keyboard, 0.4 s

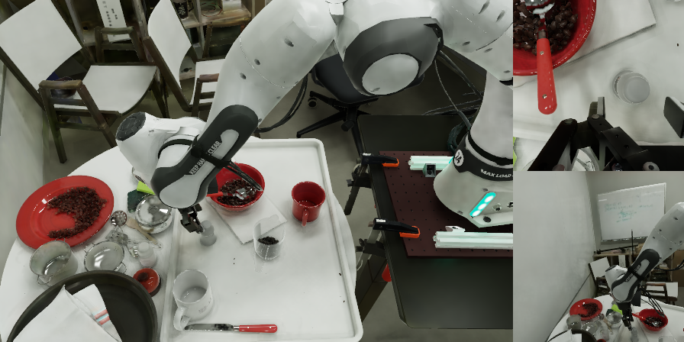R -146 795 553, 25 97 5, 20 0 -98, 58. Camera 889, 0 74 67, 100 0 0

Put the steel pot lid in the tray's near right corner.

> a83 r24 w38 k1 e7 j8 x17
